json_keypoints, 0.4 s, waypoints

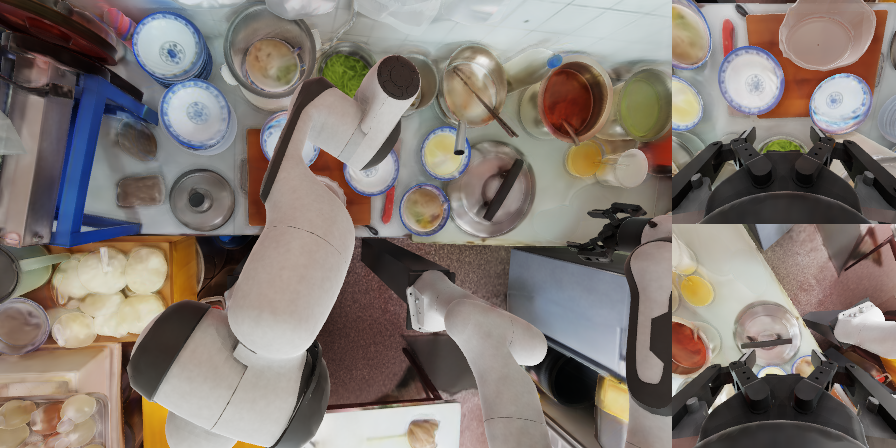R 255 -508 350, -1 0 -100, -82 57 1, 85. L 495 30 205, -1 -1 -100, 1 100 -1, 85. Camera 318 185 969, -9 -14 -99, 2 -99 14
{"right": {"points": [255.8, -507.9, 469.9, 297.9, -538.0, 349.6, 211.9, -477.8, 350.3]}, "left": {"points": [496.1, 30.7, 325.0, 496.0, 82.2, 204.6, 494.7, -22.7, 205.4]}}

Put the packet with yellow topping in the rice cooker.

{"right": {"points": [255.8, -507.9, 470.0, 297.7, -538.2, 349.6, 211.7, -478.0, 350.3]}, "left": {"points": [393.1, -102.6, 280.9, 403.4, -50.3, 161.2, 385.8, -153.8, 160.6]}}
